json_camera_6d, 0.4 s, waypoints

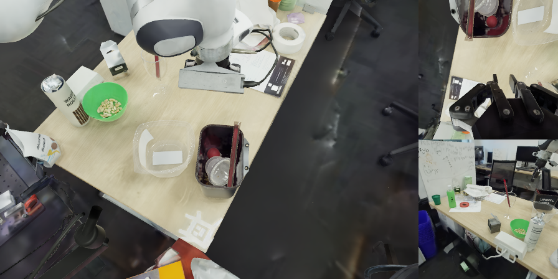R 10 -149 719, 2 28 96, -99 -11 6, 30. Camera 845, 1 -46 -89
{"arm": {"position": [0.010, -0.149, 0.719], "rotation": [-0.123, 0.953, -0.277, -0.992, -0.112, 0.057], "gripper": 0.030}}

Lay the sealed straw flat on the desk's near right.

{"arm": {"position": [0.080, -0.060, 0.734], "rotation": [-0.092, 0.930, -0.355, -0.996, -0.085, 0.034], "gripper": 0.030}}
